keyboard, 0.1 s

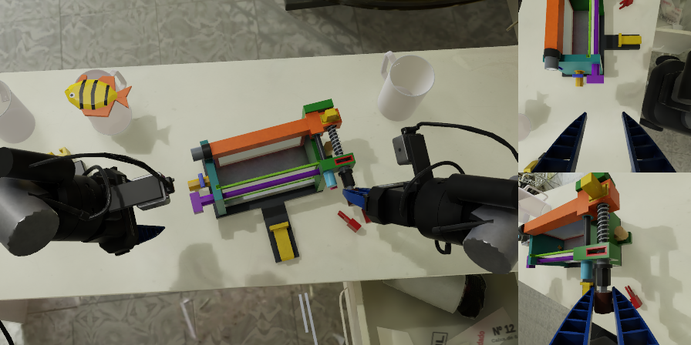R 157 989 251, -56 75 35, 83 51 23, 23. L -166 943 208, 48 87 14, 27 0 -96, 45. Camera 1125, 0 96 28, 100 0 0

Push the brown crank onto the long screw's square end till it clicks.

R> w2 x14
